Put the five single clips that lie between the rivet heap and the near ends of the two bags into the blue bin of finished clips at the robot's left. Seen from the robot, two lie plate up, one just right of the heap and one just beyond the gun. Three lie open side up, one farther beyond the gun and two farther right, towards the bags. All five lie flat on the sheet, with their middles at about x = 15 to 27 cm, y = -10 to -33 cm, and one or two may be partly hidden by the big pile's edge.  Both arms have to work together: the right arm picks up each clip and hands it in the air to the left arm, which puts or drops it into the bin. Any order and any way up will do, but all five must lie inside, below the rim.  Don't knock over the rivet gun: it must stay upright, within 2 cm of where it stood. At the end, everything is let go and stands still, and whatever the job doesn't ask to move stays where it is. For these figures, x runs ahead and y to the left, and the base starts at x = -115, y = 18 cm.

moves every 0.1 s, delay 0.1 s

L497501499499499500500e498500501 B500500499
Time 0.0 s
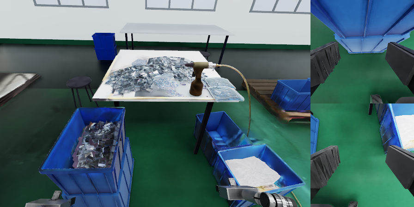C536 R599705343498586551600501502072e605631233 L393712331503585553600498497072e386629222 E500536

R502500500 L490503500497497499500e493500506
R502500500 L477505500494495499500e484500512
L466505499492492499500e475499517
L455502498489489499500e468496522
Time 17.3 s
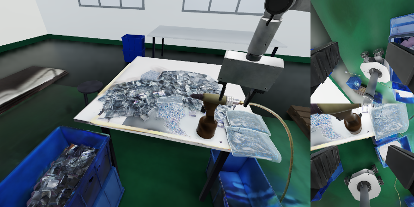C536 R571575362509597521590501457072e620503304 L307620298499589455544541580072e322563264 E500536

B514486505
B515486505
B515487506
B515487506
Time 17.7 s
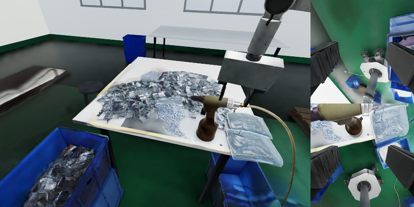C536 R575572356509597521590501457072e624500298 L310617294499589455544541580072e325560260 E500536

B514487506
B514487506
B514487506
B514487506
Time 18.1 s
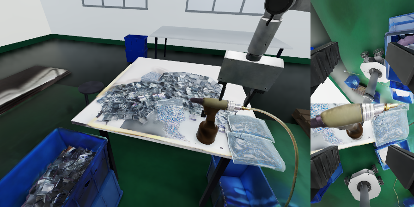C536 R574575361509597521590501457072e622503302 L309620299499589455544541580072e323563264 E500536

B514487506
B514487505
B514487506
B514487506
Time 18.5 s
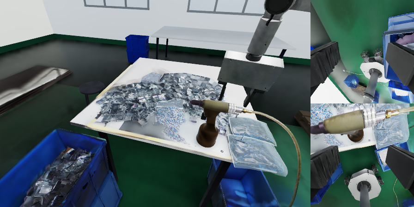C536 R570578363509597521591501458072e619506306 L306623298499589455543541581072e321566264 E500536

B514486506
B515489504
B516491502
B517493501
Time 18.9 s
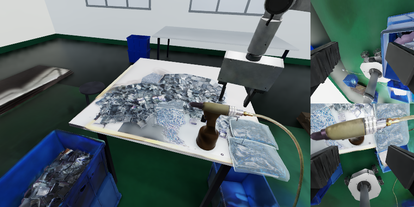C536 R572575363510597521590501456072e620504304 L307620303498589455545541580072e321564268 E500536

B518494501
B518494501
B518494500
B518495500
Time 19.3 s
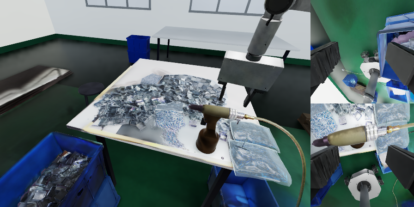C537 R573574361510597521590501456072e621502302 L307619302498589455545541580072e322562267 E500536

B518495500
B518495500
B518495500
B518495500
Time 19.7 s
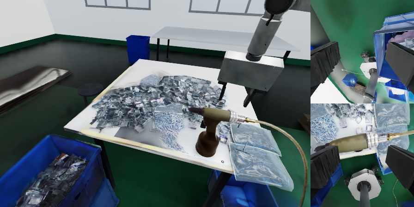C536 R573575359510597521590501456072e621503301 L308620299498589455545541580072e322563265 E500536

B518496500
B518496500
B518496500
B518496500
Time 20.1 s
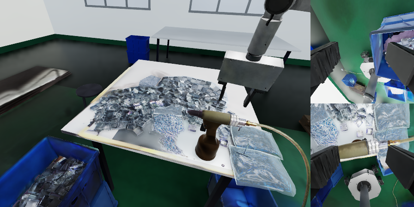C536 R572575362509597521591501458072e621503304 L308620296499589455543541580072e323563262 E500536

B518496500
B518497500
B519497500
B519497500
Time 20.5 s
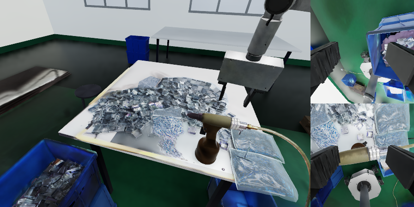C536 R570577366509597521590501457072e619505308 L305622303499589455544541580072e320565269 E500536

B519497500
B519496500
B518496500
B518496500
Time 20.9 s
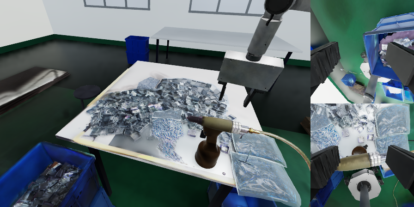C536 R572576360509597521590501457072e621504302 L308621297499589455544541580072e322564263 E500536

B518496500
B518497500
B518497500
B519497500
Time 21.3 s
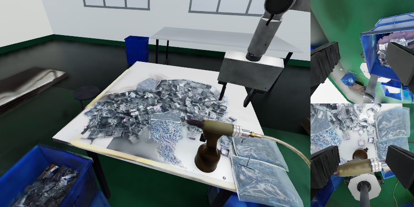C537 R568580360509597521590501456072e617508302 L303625299499589455544541580072e318568265 E500536

B519497500
B519496500
B518496500
B518496500
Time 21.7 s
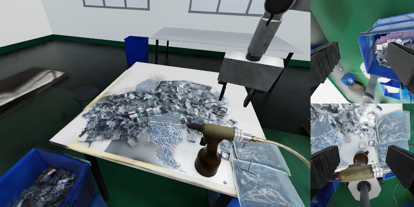C536 R572576362509597521590501457072e621504304 L307621298499589455544541580072e322564264 E500536

B518497500
B518497500
B519497500
B519496500
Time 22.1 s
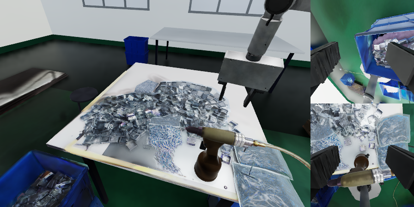C536 R573574362509597521590501457072e622503304 L309619297499589455544541580072e324563263 E500536

B519496500
B518496500
B518497500
B518497500
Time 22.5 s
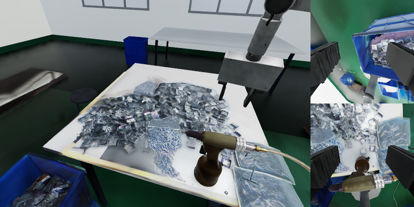C537 R567578357510597521590501456072e615506298 L302623297498589455545541580072e316566262 E500536

B518497500
B519497500
B519496500
B519496500
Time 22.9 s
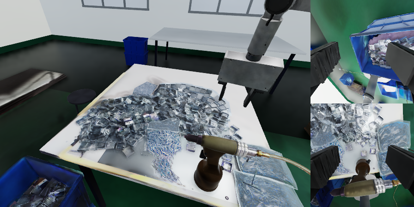C535 R572574363509597521590501457072e621502304 L308619299499589455544541580072e323562265 E500536

B518496500
B518497500
B518497500
B518497500
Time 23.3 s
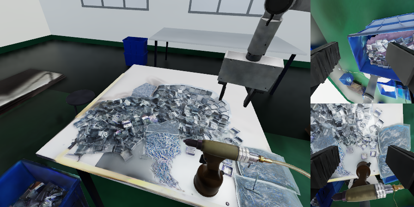C537 R572577360509597521590501457072e622505302 L308622297499589455544541580072e323565263 E500536

B514498500
B509499500
hold
hold
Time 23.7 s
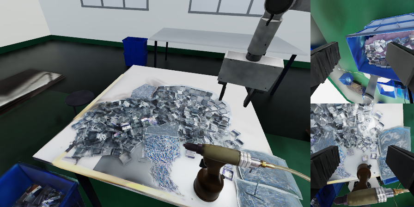C536 R572574360509597521590501457072e621503303 L308619296499589455544541580072e323562262 E500536

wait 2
R496509502498499500500e496504504
R485532507496496501500e486513514
R473561511494494501500e476526524
R466586509491492501500e466539530
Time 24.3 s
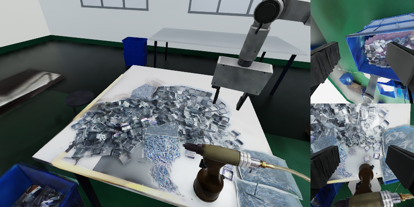C536 R565587363506598517593501462072e615509307 L308619296499589455544541580072e323562262 E500536

R463605502490491502500e463550531
R466610495490492502500e465557527
R472604486491492502500e469557520
R479583483493494502500e478547512
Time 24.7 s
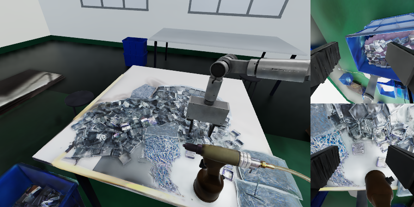C536 R549631363501600505597500475072e602528318 L308619296499589455544541580072e323562262 E500536

R489551487496497501500e487530506
R497521493e496512502
R500504498
hold
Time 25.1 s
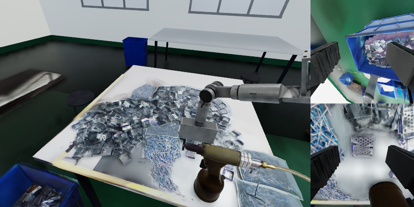C536 R547645359500600500597500477072e598538320 L308619296499589455544541580072e323562262 E500536

hold
hold
R500506501500501500489
R500511502500503500489
R500513502
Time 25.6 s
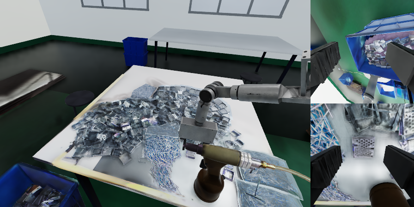C536 R547646360500600501597500475063e597539320 L308619296499589455544541580072e323562262 E500536

R500513501
R500513500
R501512500
R500508500
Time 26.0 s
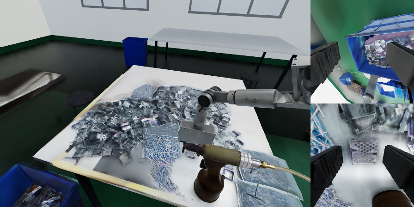C536 R547652360500600501597500475063e596542321 L308619296499589455544541580072e323562262 E500536

R500505500
R500504500
R500502499499501500468
R500501499500500500468
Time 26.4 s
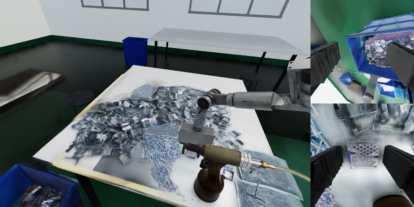C536 R547653360500600501597500474040e596544321 L308619296499589455544541580072e323562262 E500536

R500501501500500500490
R501500500500500500491
R500500499500500500491
R500494500
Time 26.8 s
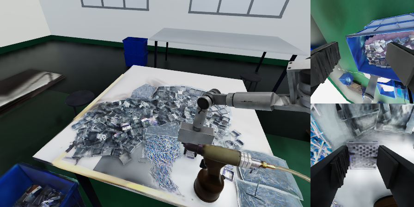C536 R547653360500600501597500475040e596543321 L308619296499589455544541580072e323562262 E500536

R500488500
R500486500
R500486500
R501486500
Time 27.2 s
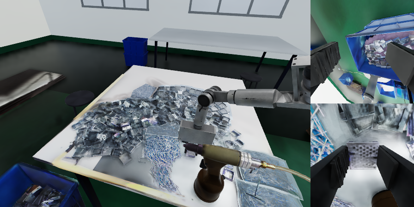C536 R547649360500600500597500475040e596541320 L308619296499589455544541580072e323562262 E500536

R501486500
R500492500
R499498500
hold
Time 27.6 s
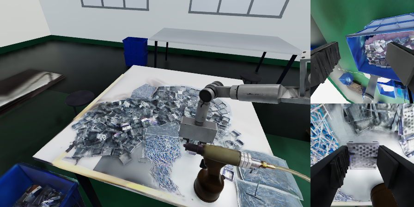C536 R547645360500600501597500475040e597538320 L308619296499589455544541580072e323562262 E500536

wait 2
R486495499501499503490e498499500
R447481497503496510490e489497499
R402460492504492519490e476494497
R371439480505489525490e467491494
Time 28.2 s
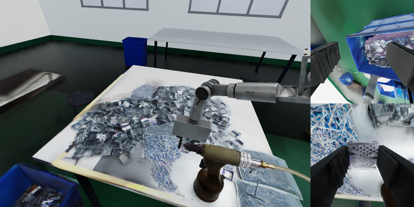C536 R525636358485599503597515480040e592537319 L308619296499589455544541580072e323562262 E500536

R359422465505488528490e463489491
R365412453503488529490e463489489
R386413447502489526490e466489488
R416426451501491521490e473491489
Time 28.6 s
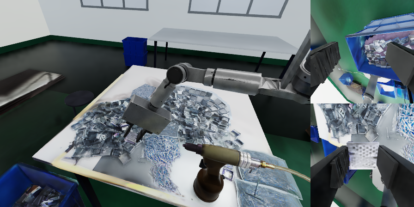C536 R468601340445584503584555498040e578533316 L308619296499589455544541580072e323562261 E500536

R452454468500494512490e484494493
R482483487500498504490e493498497
R496497498
hold
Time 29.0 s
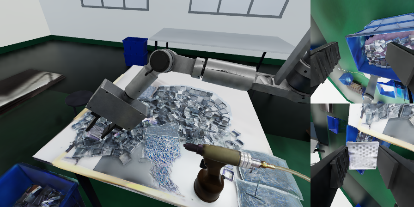C536 R455588332436577500577564502040e572531313 L308619296499589455544541580072e323562262 E500536

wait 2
L502502504501500499500e500500501
L511505515504501498500e501500504
L523508530509502498500e502500506
L535511543512503496500e503500509
